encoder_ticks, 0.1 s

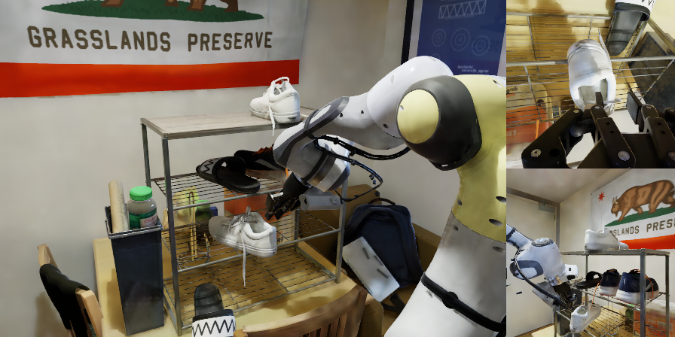R joints 10 -8 -12 -136 41 154 -44, 589 7 371, 50 29 -81, -20 95 22, 34. Camera -314 474 818, 88 -39 -29, -41 -91 0
2167,1958,1906,496,2509,3798,1544,34

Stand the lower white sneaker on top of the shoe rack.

2192,1986,1894,516,2626,3831,1429,35
